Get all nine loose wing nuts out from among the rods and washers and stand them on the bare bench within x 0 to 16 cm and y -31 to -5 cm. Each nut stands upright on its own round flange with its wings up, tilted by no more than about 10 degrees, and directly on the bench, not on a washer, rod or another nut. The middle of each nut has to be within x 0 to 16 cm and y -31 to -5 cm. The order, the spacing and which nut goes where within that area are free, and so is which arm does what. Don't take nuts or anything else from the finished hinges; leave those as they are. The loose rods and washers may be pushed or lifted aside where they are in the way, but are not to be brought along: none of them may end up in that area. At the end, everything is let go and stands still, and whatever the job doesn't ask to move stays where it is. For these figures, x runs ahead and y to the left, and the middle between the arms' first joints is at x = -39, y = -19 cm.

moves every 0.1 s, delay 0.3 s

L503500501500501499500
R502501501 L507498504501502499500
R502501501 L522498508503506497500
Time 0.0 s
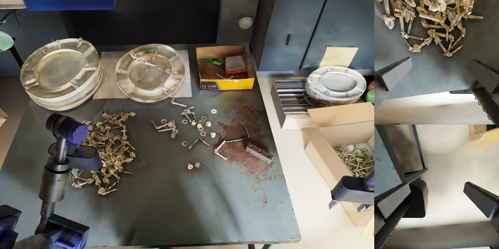C550 R639745356500600500599500487090e640729298 L409743387502600501599498486089e394730331

L537498513504511494500
L549498516505514492500
L556499518507516491500
L558500518508517491500
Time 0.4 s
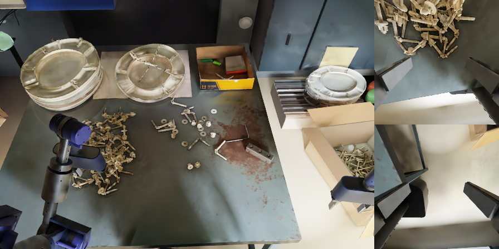C550 R639745356499600500599501487090e640729298 L415744389506600502598495479089e397730331

L559500518508517491500
L559501518508517492500
L559502518509516492500
L559503518510516492500
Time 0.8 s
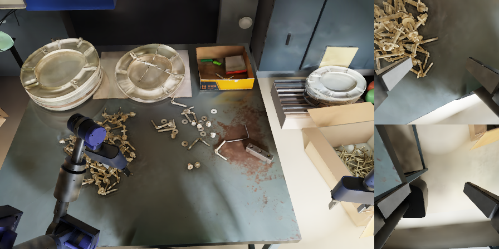C550 R639745356500600500599500487090e640729298 L439744396520598508588486455089e404730331

L559504518510516492500
L559504518510515493500
L558504518511515493500
L558505518512515493500
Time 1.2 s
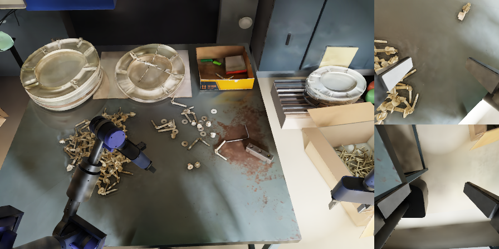C550 R639745356500600500599500487090e640729298 L465746403534593514572484432089e409730331

L558506518512514493500
L553507516511512494500
L547508515511511495500
L532510511507507496500
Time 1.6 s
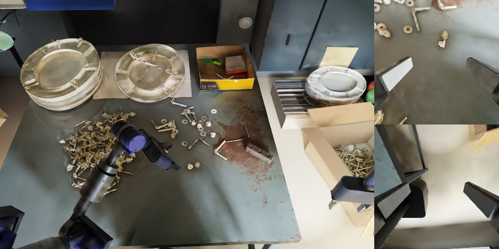C550 R639745356500600500599500487090e640729298 L490750410547586520552491415089e414729331

L519511507503503498500
L509507504e495499504
L504503503e492499504
L501501503
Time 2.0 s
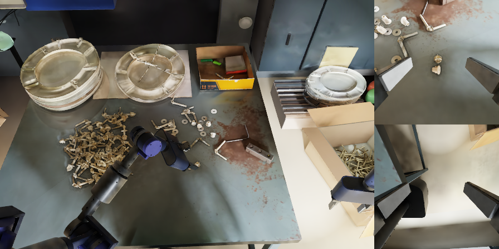C550 R639745356500600500599500487090e640729298 L507755415555580523539499408089e418728331

L500498503
L500497502
L500497502
L501497503
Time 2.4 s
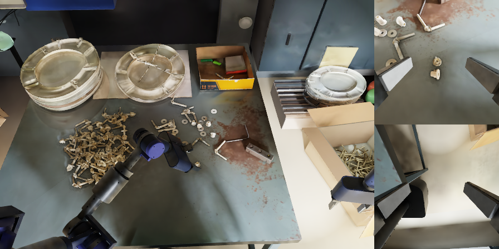C550 R639745356500600500599500487090e640729298 L509757415556580523538500407089e417728332

L501498501
hold
hold
L502502501499497502460
L504505502498493505460
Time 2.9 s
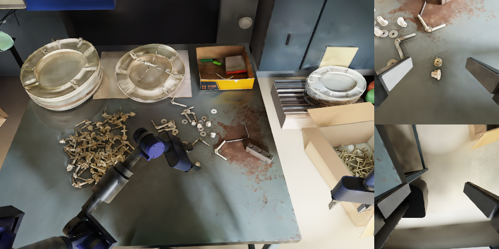C550 R639745356500600500599500487090e640729298 L509756415556580523538500408089e417728332

L505505502498493505468
L505504502498493505486
L504504501497493506495
L505505501497493505500e506492511
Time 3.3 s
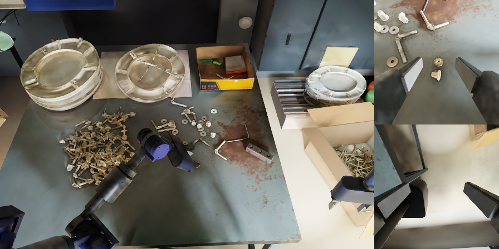C550 R639745356500600500599500487090e640729298 L510758416551582525544500410049e419727333

L504505502499496503500e498495509
L502507501
L502507501
L502508501
